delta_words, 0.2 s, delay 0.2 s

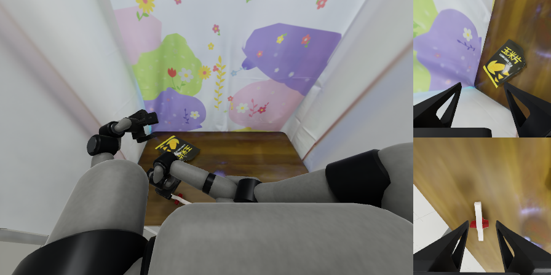R -161 608 240, -9 99 5, 41 0 91, 53. L -254 414 460, 37 67 64, 27 58 -77, 86. Base. Camera 678, 1 72 69, 100 -1 0

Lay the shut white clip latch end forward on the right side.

R left 10 tipright 1 close 1 L right 0 tipaway 0 open 2 B500500500
